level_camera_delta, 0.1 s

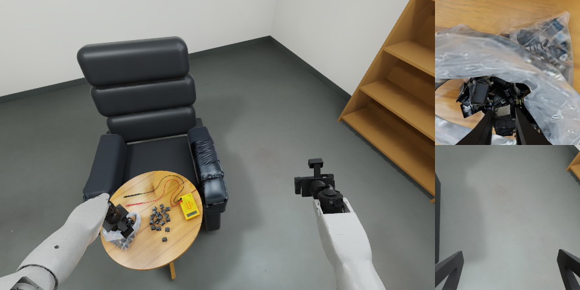R 359 737 429, 11 62 78, 99 -17 0, 89. L -427 965 325, 0 100 -1, -62 -1 -79, 21. Base. Camera 1022, 0 78 63, 100 0 0

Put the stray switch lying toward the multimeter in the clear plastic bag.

L499500501500500500514 B500500500
